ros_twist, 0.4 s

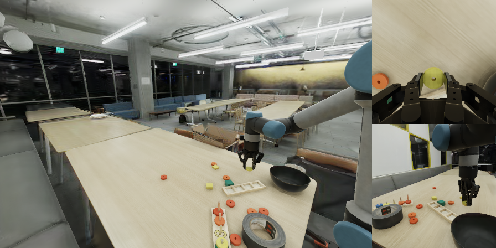R 412 -272 70, -1 0 -100, -95 -32 0, 34. Camera 401 542 511, 42 -87 -26, -90 -43 -1

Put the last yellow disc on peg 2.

twist: {linear: {x: 0.036, y: 0.316, z: 0.011}, angular: {x: 0.00, y: 0.00, z: 0.00}}
gripper: {position: 0.000}
